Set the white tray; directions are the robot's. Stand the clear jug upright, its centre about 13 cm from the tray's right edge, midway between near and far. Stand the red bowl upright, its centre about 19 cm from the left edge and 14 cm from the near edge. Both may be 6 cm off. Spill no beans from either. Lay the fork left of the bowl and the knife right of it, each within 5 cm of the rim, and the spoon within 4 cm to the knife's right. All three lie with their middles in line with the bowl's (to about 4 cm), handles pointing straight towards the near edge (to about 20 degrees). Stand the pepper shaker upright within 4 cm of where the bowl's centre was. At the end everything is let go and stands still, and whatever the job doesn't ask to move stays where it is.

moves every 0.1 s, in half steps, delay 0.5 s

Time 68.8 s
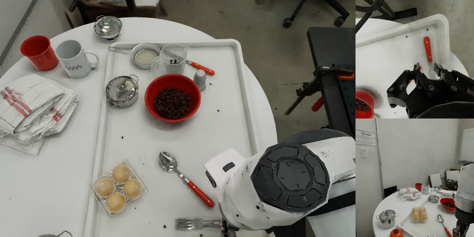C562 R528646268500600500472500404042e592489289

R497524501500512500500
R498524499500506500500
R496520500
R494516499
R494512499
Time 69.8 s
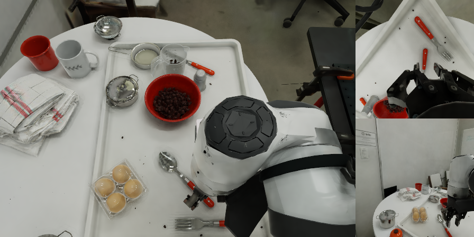C562 R518643278501600501433502426042e591490290

R495502497
R497502498
hold
hold
hold
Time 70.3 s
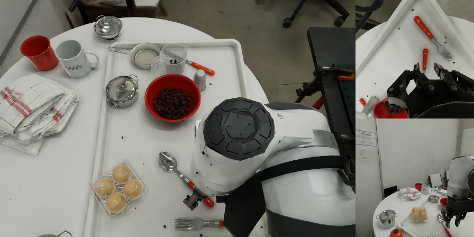C562 R518643278501600501432501427042e590490290

hold
hold
R500512500
R500524500
R500546500
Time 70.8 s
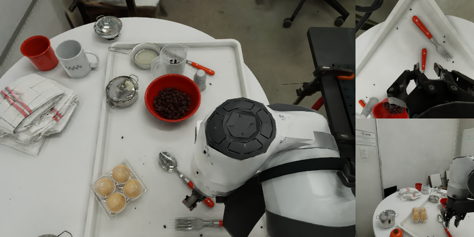C562 R518644278500600500431500427042e590491290

R497564501500502500500
R496570500
R493570503
R492554502
R492540502
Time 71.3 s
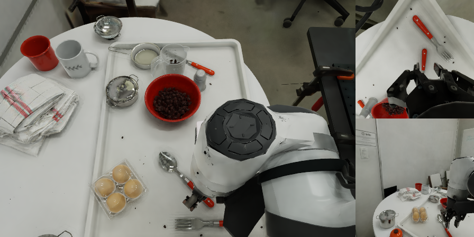C562 R518645278500600500432500427042e590492289

R491524499
R492514497
R494506499
R496502500
hold
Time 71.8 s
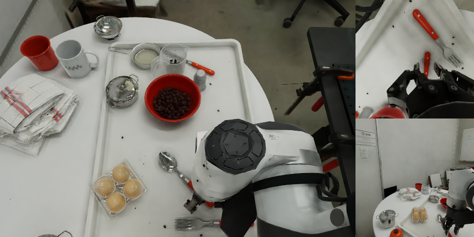C562 R519656278500600501431501427042e585499287

hold
hold
hold
hold
hold
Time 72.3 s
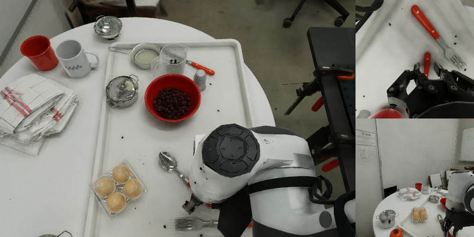C562 R518659278500600501431501427042e584502287

R501500498500500500460
R501500498500500500460
R501500498500500500461
R500500500500500500471
R500500500500500500481
R499500502500500500486
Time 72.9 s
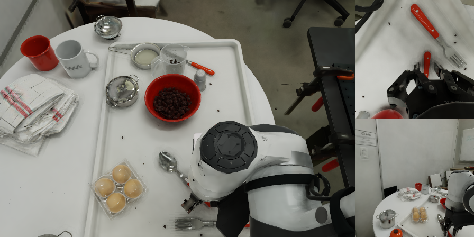C562 R518659278500600500431500428039e583502288

R499500502500500500486
R499500502500500500486
R500482500
R500462500
R507418511500494500490
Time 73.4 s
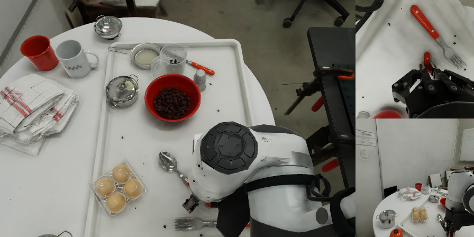C562 R518659278500600500431500428014e584500288

R515378521501488498490
R545352563502468497490
R577342600503448495490
R610372641503428495490
R632406666501416494490
R638466672501412494490
R632514664501412498490
R608560626501426498490
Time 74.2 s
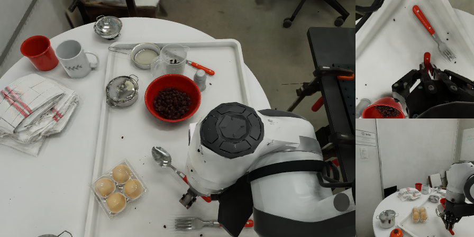C562 R516644282497600500440498420014e588492294

R585592590500440500490
R552596546500462500490
R526594516500478500490
R510574499500488500490
R498554492500492500490
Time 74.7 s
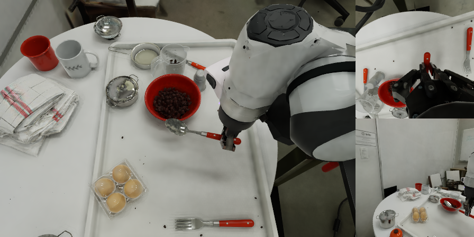C562 R533638311500600500483500401014e593479310

R492534497
R490520505
R491514515
R493512519
R495510520
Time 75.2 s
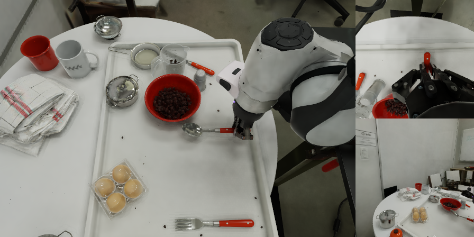C562 R543654320500600500503500400014e584487319

R496512518
R496510514
R496508510
R497506505
R498506503
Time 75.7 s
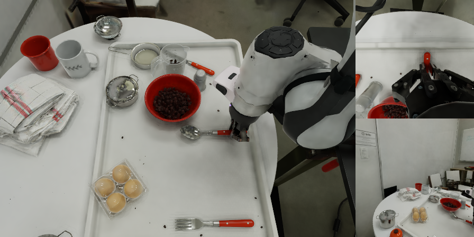C562 R541657322500600500503500400014e581491320

R499504502
hold
hold
hold
hold
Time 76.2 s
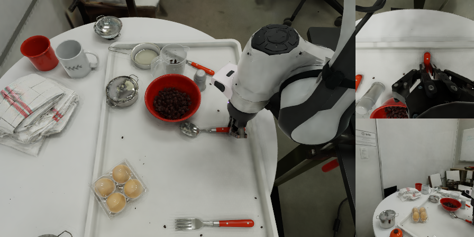C562 R541658324500600500503500400014e580492322

hold
hold
hold
hold
hold
R501500498500502500514
